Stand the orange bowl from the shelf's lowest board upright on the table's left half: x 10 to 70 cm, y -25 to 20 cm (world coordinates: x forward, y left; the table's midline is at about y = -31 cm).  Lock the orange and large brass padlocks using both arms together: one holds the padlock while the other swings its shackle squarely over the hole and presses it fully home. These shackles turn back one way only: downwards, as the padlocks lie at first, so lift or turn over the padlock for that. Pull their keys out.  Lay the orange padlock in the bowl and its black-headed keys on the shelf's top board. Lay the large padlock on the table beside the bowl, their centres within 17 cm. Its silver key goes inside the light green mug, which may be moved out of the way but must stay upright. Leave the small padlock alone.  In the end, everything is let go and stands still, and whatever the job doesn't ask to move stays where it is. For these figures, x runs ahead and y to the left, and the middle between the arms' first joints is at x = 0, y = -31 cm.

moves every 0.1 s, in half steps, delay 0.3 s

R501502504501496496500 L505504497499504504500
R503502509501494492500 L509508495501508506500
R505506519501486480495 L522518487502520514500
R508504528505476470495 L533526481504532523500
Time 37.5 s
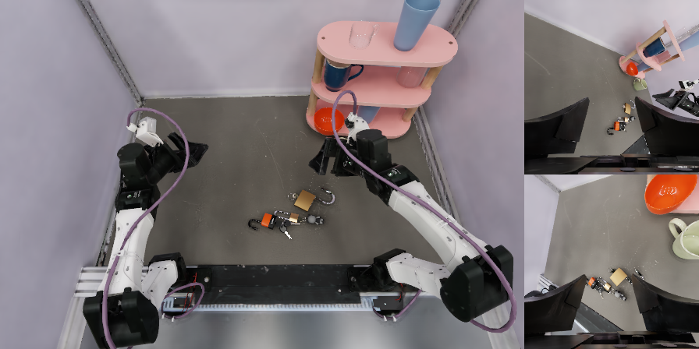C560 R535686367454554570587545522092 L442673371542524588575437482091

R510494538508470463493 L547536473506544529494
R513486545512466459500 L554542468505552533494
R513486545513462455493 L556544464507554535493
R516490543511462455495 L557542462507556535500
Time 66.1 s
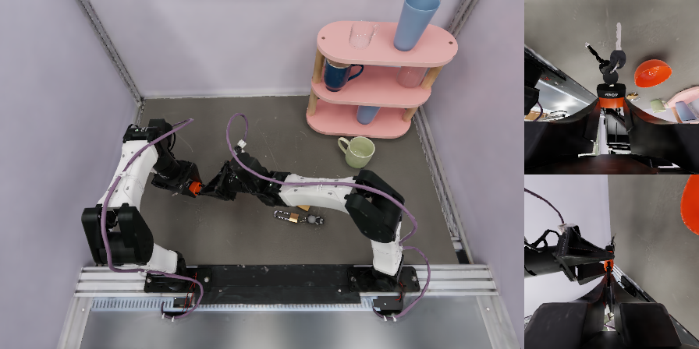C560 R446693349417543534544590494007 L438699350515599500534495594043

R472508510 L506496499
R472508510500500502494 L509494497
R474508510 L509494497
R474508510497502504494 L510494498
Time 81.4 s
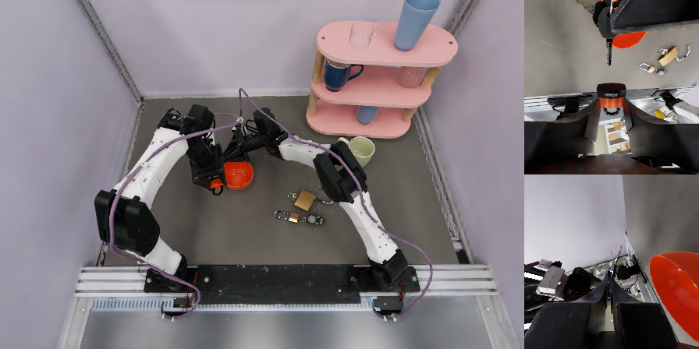C560 R454700379404517478523594474004 L457694352521598503596479519043

R568422531534524475497
R566442529531524472497 L503506507502500502490
R564456528529524468497 L505512517505500505490
R555466525525522471497 L505512517505500505490
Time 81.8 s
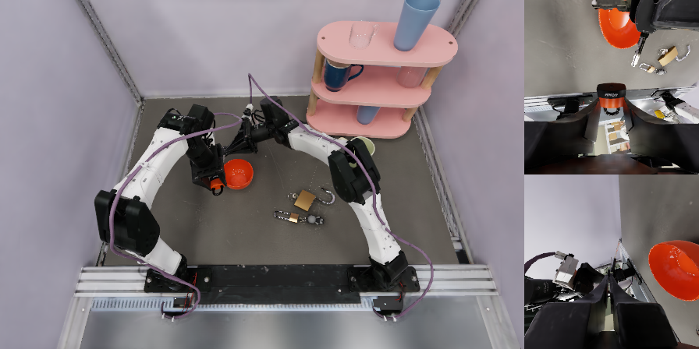C560 R462690383405529490530594486004 L457694352521598503596479519043

R566440531531524472497 L509526544512500512490
R572418532537526473497 L512538567519498519490
R563424526532522477497 L512536567519498519490
R567420527534522477497 L514542579525496522490
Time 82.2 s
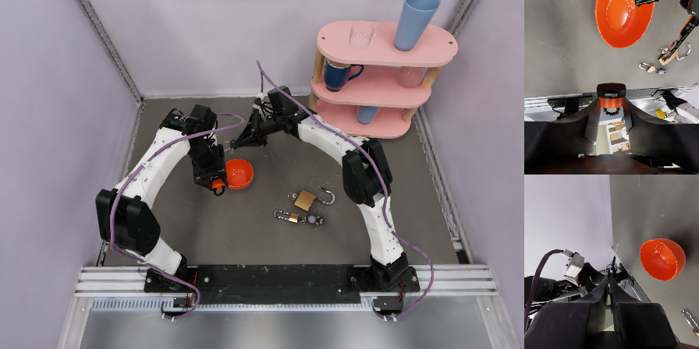C560 R469687387409541502541591493004 L458694352521598503596479517043

R568426529534522475497 L511542587529494525490
R565440526530522476497 L511538587530494525490
R574432530533526473497 L511542595532494525490
R582422531535528471497 L511542597534494526490
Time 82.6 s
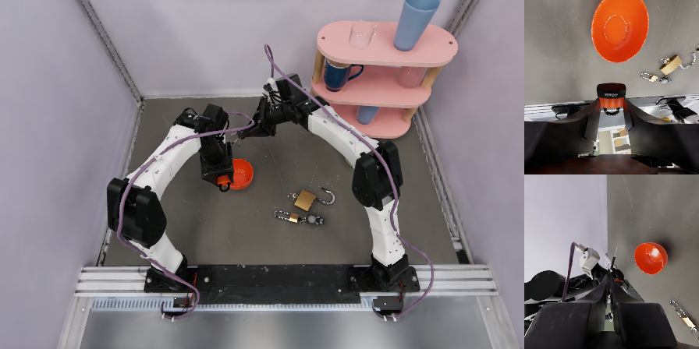C560 R476679391414548515549587502004 L461700359513599508598486512043

R571426525532524477497 L505532584531494521490
R577420526534524475497 L503524573527494518490
R583422527535526473497 L499514561524492516490
R571434523530524474497 L496506552520492513490
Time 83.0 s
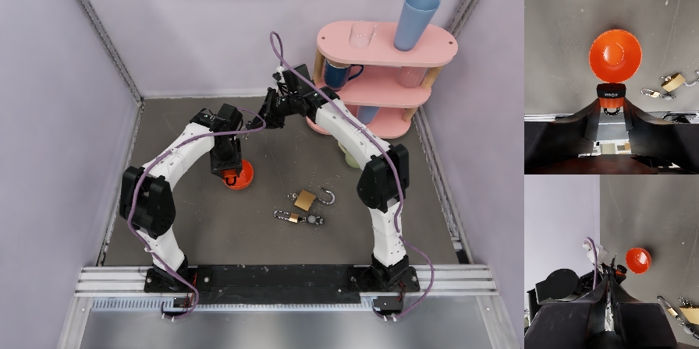C560 R483673395422555529559580508004 L465707368504598518599494509043

R579428527533526473497 L495504542517492509490
R585424527535528471497 L493502531515492508490
R576430522532524477497 L490500525513492506490
R583424525534526475497 L490500523511492506490
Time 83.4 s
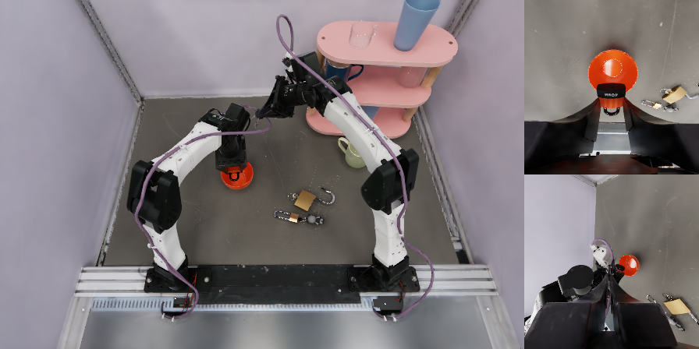C560 R490665399431558543568572513004 L466709374499597524600499508043

R589420526535528473497 L491500521511492506490
R577426522532524477497 L491500521511492506490
R583422525534526475497 L491502519509494506490
R587430526535528471497 L494502513506496503490
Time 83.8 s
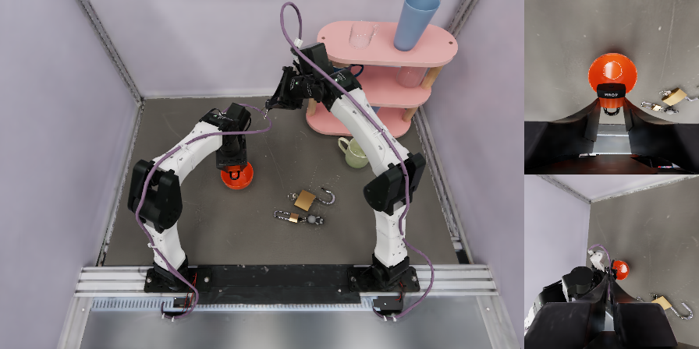C560 R497659402440558555576562517004 L466709375498597525600499508043

R579438523528526474497 L495502505
R585428527535528473497 L498504502
R591424528535530471497 L498504498
R581442525528528474497 L498504498
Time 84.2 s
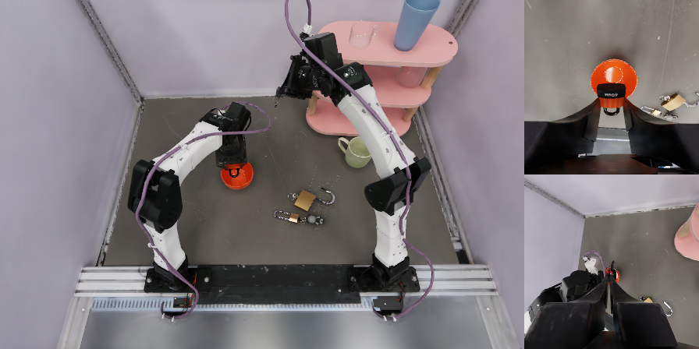C560 R505650406451555567584552519004 L465709377496595529599501511043

R587436528533530473497 L498504498
R588440534533532471497 L498504498
R578450531528528474497 L499504496
R585434538534530475497 L499502496
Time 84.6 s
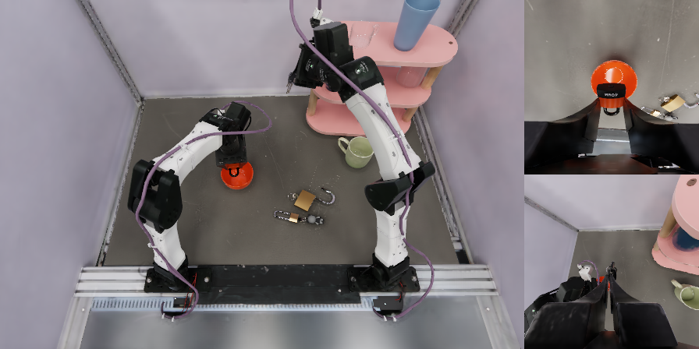C560 R512641409462549579590540519004 L465709378496595530599501511043

R590428545539532474497 L499502496
R577436540534530479497 L501502496
R580428545538530478497 L501502496
R578426547540530478497 L501502496
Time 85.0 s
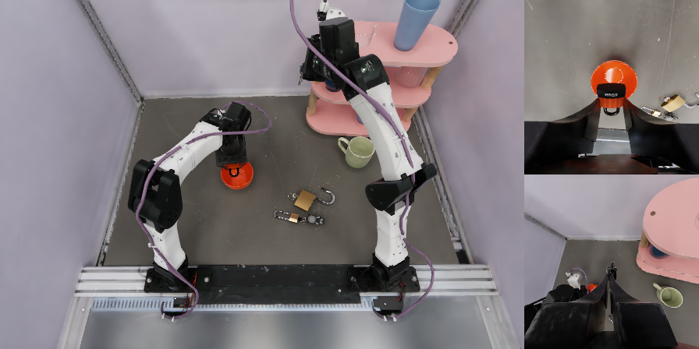C560 R520637413474544586595527515004 L465709378495595530599501511043

R574432544538528480497
R572438542535528481497
R567448537531526485497
R560450528527524486497 L501502496
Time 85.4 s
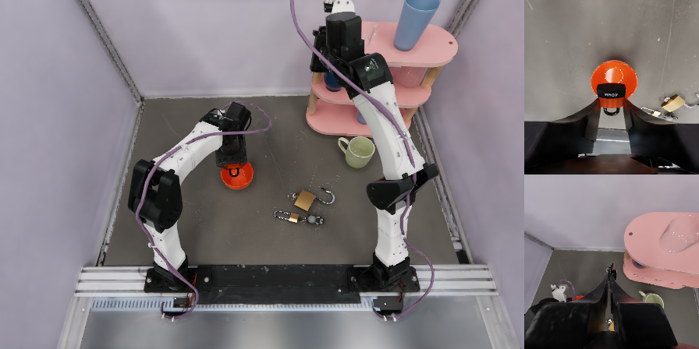C560 R528632418486534593598515510004 L465709378495595530599501511043

R558444519526522488497
R552444514526520492497
R547452511521518493497
R545458509519518495497
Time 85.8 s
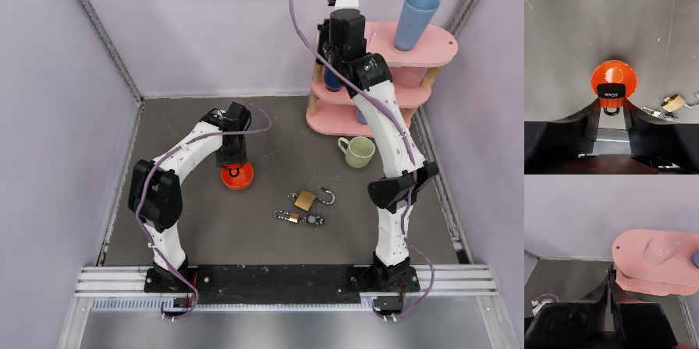C560 R533629424494526596600506505004 L465709378495595530599501511043

R546454505519518495497
R546456505519518497497
R544460503517516497497
R540464500514516498497
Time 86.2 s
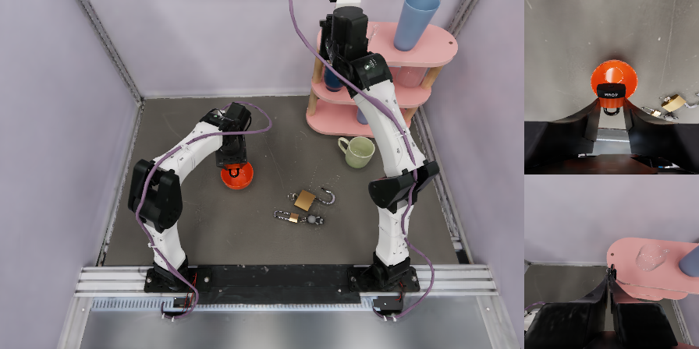C560 R536627427498520598600501502004 L465710377496595529599501511043

R537462496512514500497
R534462491512512502497
R532464491510512502497
R532466491510512502497
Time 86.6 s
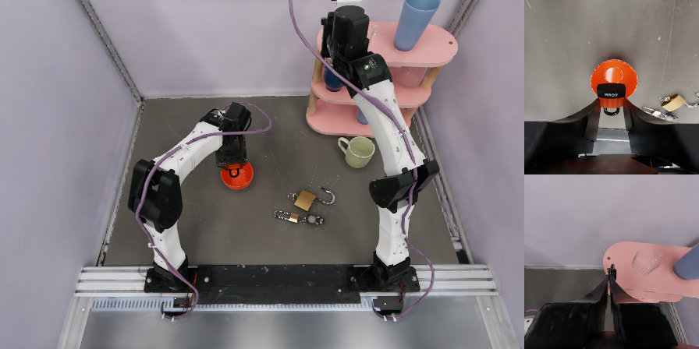C560 R538626428500517599600498500004 L465710377496596529599501511043

R530466491510512504497
R528466490510510504497
R520470489510508504497
R511480492506504503497
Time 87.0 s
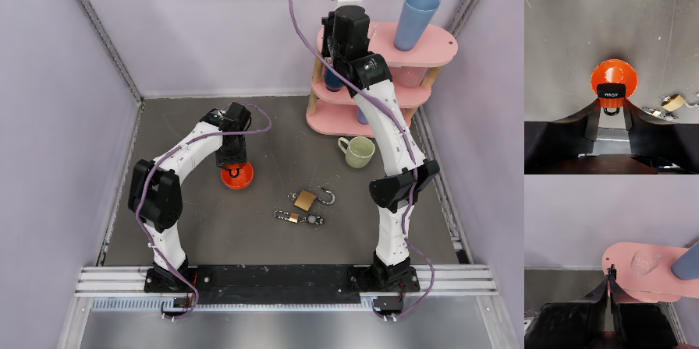C560 R538625429502516599600498499004 L465710377496596529599501511043

R503494496
R495508503
R493518507
R493518507
